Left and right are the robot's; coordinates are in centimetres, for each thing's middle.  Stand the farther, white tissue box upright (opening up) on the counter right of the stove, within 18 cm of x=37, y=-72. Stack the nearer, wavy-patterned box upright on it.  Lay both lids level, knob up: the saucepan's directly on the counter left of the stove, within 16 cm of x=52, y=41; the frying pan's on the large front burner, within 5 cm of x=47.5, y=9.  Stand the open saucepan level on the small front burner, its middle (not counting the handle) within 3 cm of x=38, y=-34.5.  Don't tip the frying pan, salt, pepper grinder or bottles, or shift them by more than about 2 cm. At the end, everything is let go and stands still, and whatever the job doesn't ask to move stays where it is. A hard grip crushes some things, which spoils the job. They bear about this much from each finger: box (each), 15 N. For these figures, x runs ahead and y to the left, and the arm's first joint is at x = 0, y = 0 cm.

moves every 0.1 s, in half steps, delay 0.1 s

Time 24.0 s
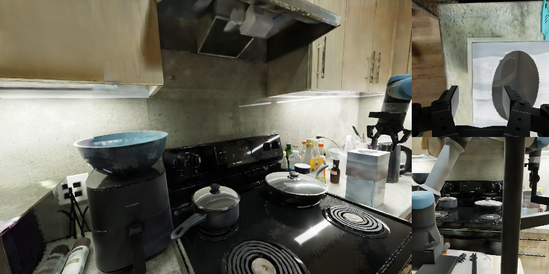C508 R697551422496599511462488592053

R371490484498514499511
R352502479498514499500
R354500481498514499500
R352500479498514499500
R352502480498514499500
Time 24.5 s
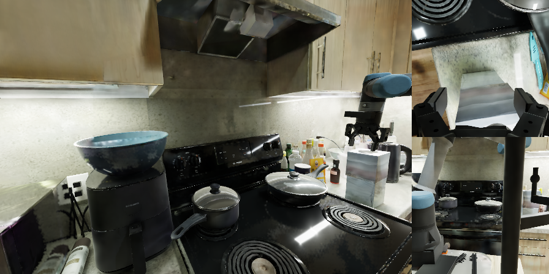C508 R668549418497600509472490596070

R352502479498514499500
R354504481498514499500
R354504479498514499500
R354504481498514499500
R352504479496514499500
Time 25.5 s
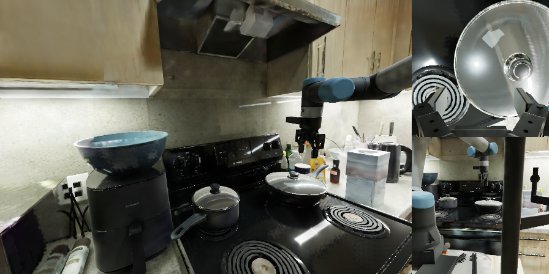C508 R602551410499600506494494600070

R354504479498514501500
R354504481498514499500
R354504481496514499500
R354506481496516499500
R354506481496516501500
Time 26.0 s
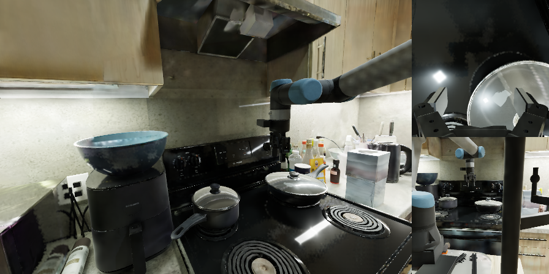C508 R569552405500600504505496600070

R354506481498514501500
R354506481498514499500
R354506481498514499500
R354506481498514499500
R354506481498514501500
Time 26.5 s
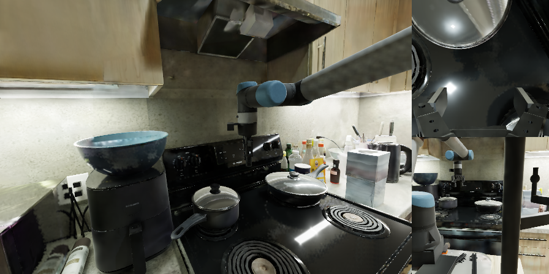C508 R536554401500600502517498599070

R362520481496512499500
R370536483496512499500
R412556489498506499500
R446564493
R484546498
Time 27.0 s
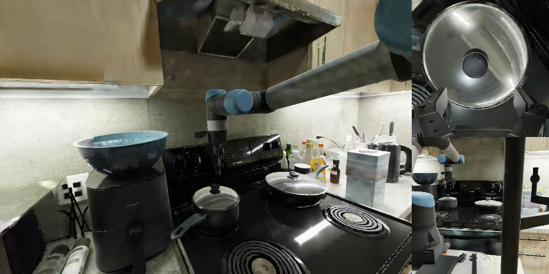C508 R509561398500600500525500597070

R490522497
R499504498
R499504498
R501504498
hold
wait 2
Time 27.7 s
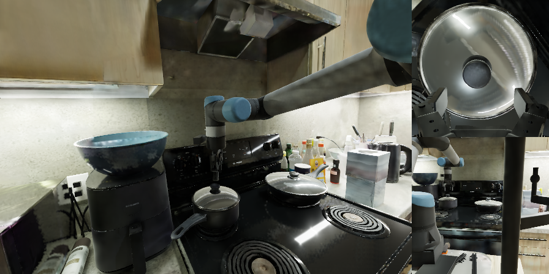C508 R507565397500600500525500597070

hold
R490516497
R481532495
R481544495
R490546497
R498544499
R498542499
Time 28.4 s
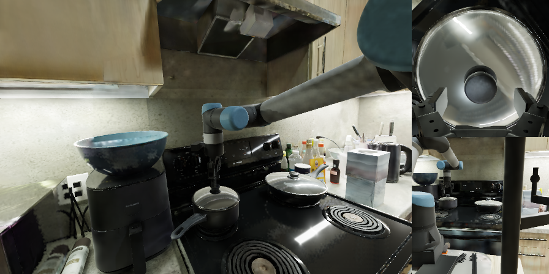C508 R505572397500600500525500597070

R498526499
R498512499
R501502498
hold
hold
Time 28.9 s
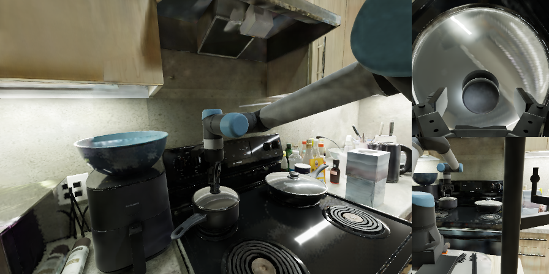C508 R505576396500600500525500597070

hold
R500498500500500500460
R500498500500500500460
R500498500500500500460
R499498502500500500460
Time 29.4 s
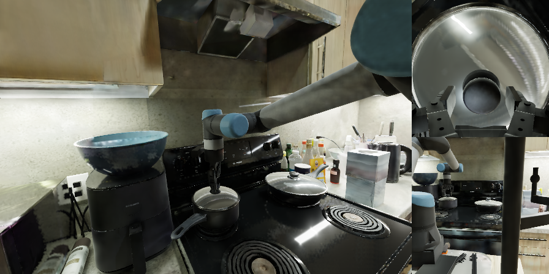C508 R505577396500600500525500597046

R499498502500500500462
R499498502500500500463
R500498500500500500463
R500498500500500500463
R500482500
R499464502
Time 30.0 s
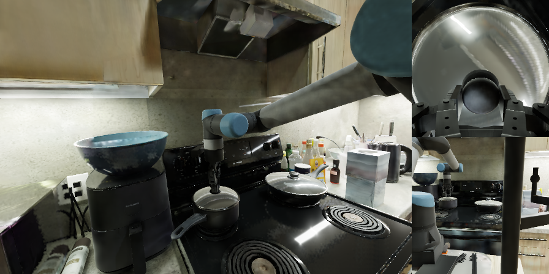C508 R505576396500600499525500597036

R499450502
R499446502
R500462500
R500480500
R500494500
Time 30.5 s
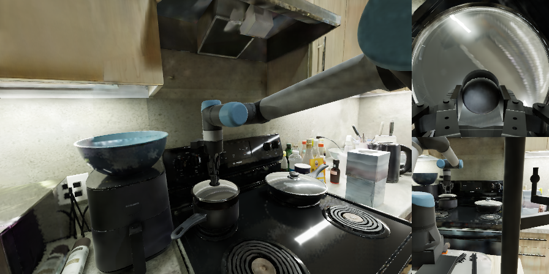C508 R505568396501600499525501597036

R500494500
R500494500
R500494500
R500496500
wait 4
R499480489500498500490
R498462479500496500490
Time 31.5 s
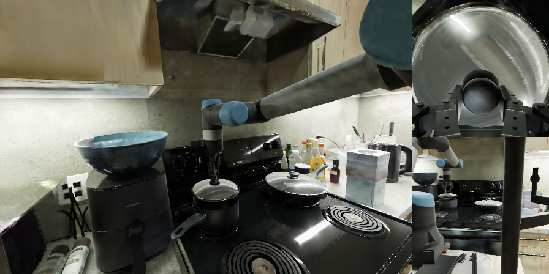C508 R505567396500600500524500597036

R489466437500490500490
R482482401500486500490
R478498367500482500490
R476498358500482500490
R476502350500480500490
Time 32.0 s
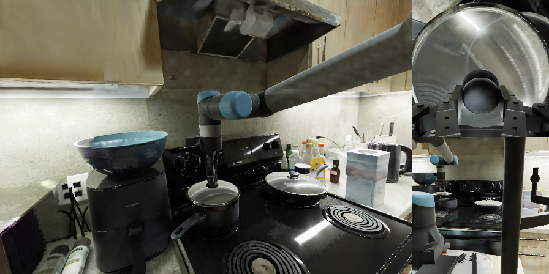C508 R502562378500600500516500599036

R476502350500480500490
R470502352500480500490
R461502354500482500490
R437502363500480500490
R422504374500480500490
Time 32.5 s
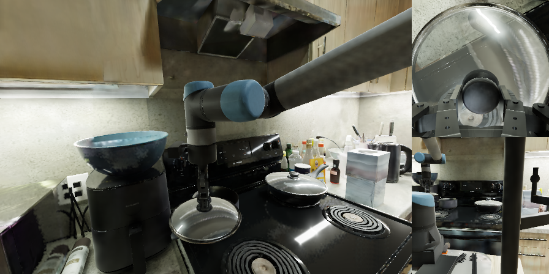C508 R494562344500600500500500600036

R397506394500480500490
R386510405500482500490
R380532418500482500490
R385554421501482498490
R411596441499488498490
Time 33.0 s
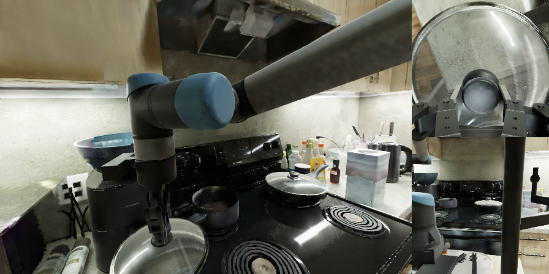C508 R471564321500600500485500599036

R430624455
R464650479
R482656489
R501648498
R501636498
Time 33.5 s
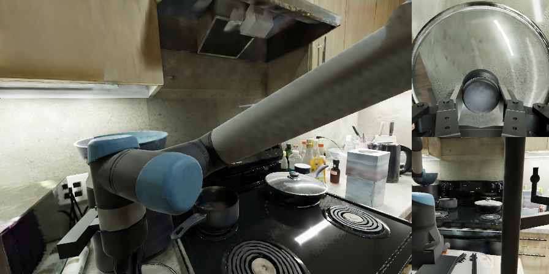C508 R459592314500600500481500598036

R502596499
R502568499
R505542497
R505540497
R505528497
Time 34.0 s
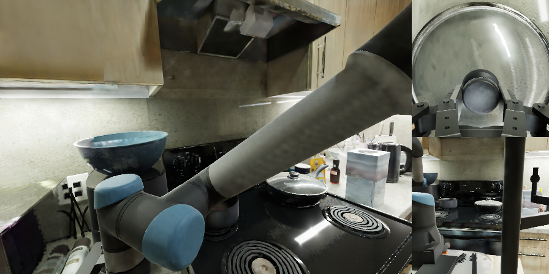C508 R458608314500600500482500598036

R502518499
R504512499
R504510499
R502510499
R502510499
R502506499
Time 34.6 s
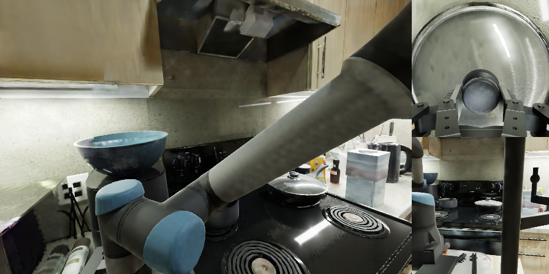C508 R459610314500600500482500598036

hold
hold
hold
R500500500500500500528
R500500500500500500528
R500500500500500500528
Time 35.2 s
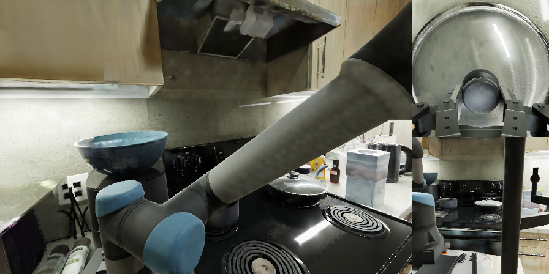C508 R459611314501600500482500598040

R500500500500500500521
R500500500500500500509
hold
hold
R500476500
R500452500
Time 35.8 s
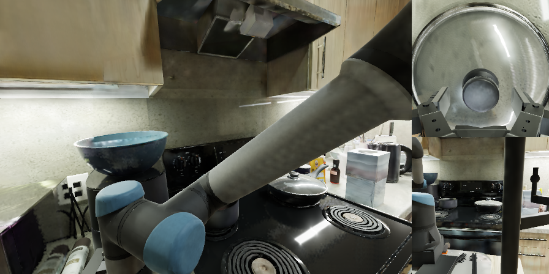C508 R459611314501600500482500598065

R500406500502504501500
R499378502502506501500
R501354504501510502500
R504352509499510502500
R522360533499512502500
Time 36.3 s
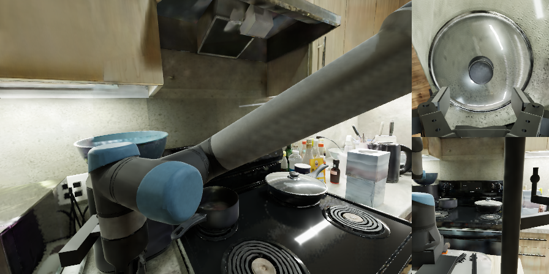C508 R460589314501600500485500599065

R536372556500512500500
R560408588502512501477
R570438603502510501477
R583472617499510502478
R585486618499510502493
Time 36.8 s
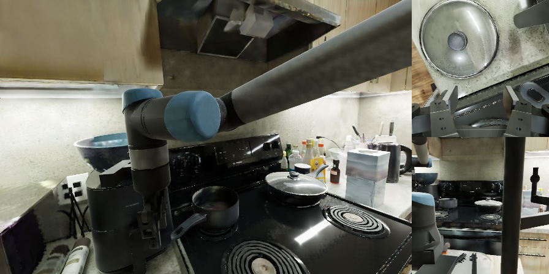C508 R471567330501600500494500600045

R587496618500512500500
R587496618500512500500
R587496618500512500500
R587496618500510500500
R581512610502510501500
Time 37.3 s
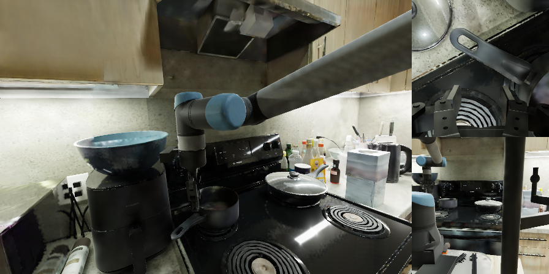C508 R490567357501600500503500600042

R577528603500508500500
R551550569
R530562542
R509544513
R504520507
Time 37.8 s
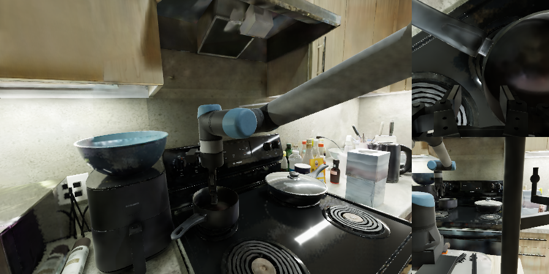C508 R502575374501600500508500600042

hold
hold
R500520500500496500500
R501538498500492500500
R501552498500492500500
R500550500
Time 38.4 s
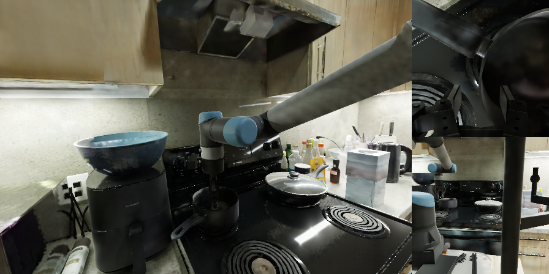C508 R503580374501600500505500600042

R498548499
R498546499
R501530498
R501514498
hold
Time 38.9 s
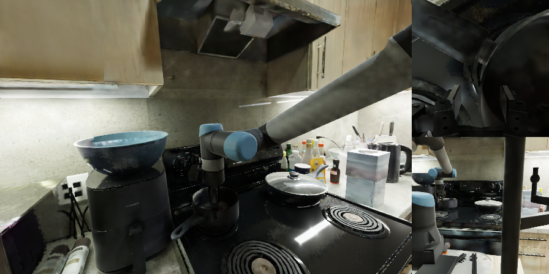C508 R503589374501600500504500600042

hold
hold
R500502500500500500460
R500500500500500500460
R500500500500500500460
R500500500500500500475
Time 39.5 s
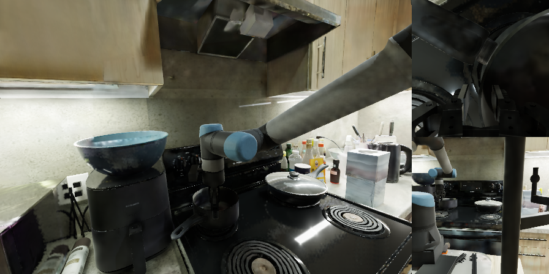C508 R503589374501600500504500600017

R500500500500500500490
R500500500500500500493
R500500500500500500493
R500484500504500501493
R500466500508500500493
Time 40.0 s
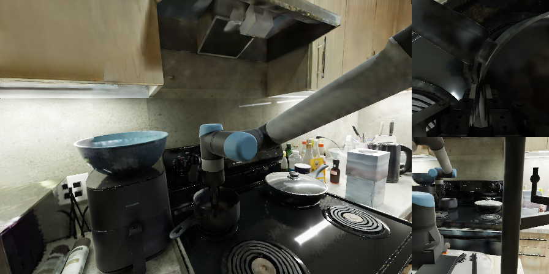C508 R503589374501600500504500600007

R500450500511500499493
R499448502513500499494
R499462502508500500494
R499478502
R498490501
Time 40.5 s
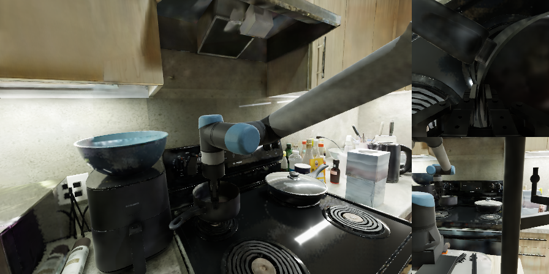C508 R503581374501600506504494600006

R497490503
R497490503
R497490503
R497492503
R499494504
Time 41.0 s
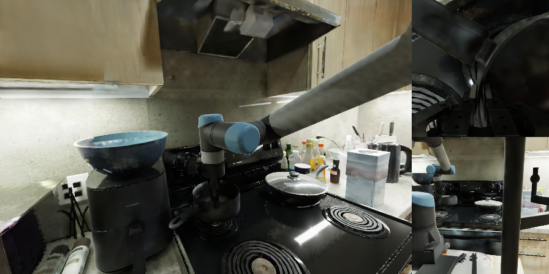C508 R503581374501600506504494600006

R499496502
hold
hold
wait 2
R504472501500502500494
R506446500500504500494
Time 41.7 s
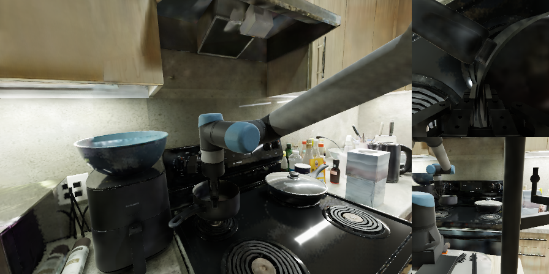C508 R503580374501600507504493600006

R532418497500508500494
R554412495500508500494
R596430492500510500494
R622458489500510500494
R644488485500510500494
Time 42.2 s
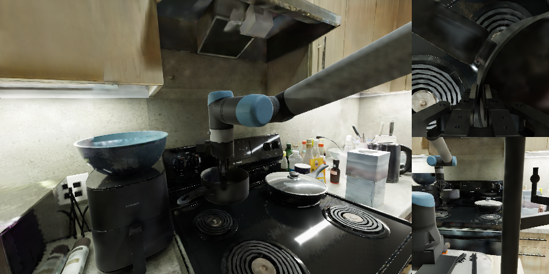C508 R514564373501600507509493599006

R646498485500510500494
R646504484498510499494
R646504484498510499494
R646504484498510499494
R646504484500510500494
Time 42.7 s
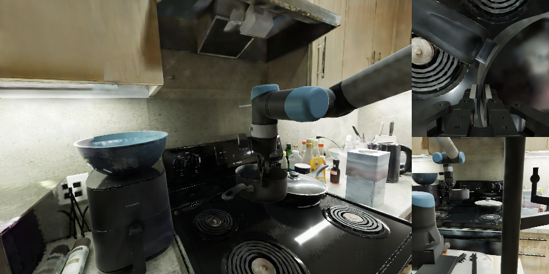C508 R547562370502600507517493598006

R646504484499512502494
R644504483499510502494
R644504485498510501494
R644504485498510499494
R644504483498510499494
